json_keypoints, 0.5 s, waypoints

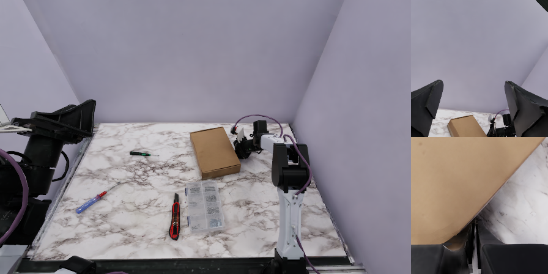R 528 -221 19, 38 65 -66, 83 -55 -6, 0. L 258 234 522, 86 -14 48, -38 -80 46, 80. Camera -126 -44 816, 70 -3 -71, -2 -100 2
{"right": {"points": [482.5, -299.2, 97.7, 520.0, -215.5, 19.6, 536.7, -226.5, 18.4]}, "left": {"points": [154.4, 251.0, 463.7, 238.9, 193.8, 544.4, 277.5, 274.4, 498.7]}}

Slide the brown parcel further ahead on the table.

{"right": {"points": [482.3, -287.6, 115.1, 523.7, -206.3, 36.5, 540.2, -217.6, 36.1]}, "left": {"points": [154.3, 251.0, 463.8, 238.8, 193.8, 544.5, 277.4, 274.4, 498.9]}}
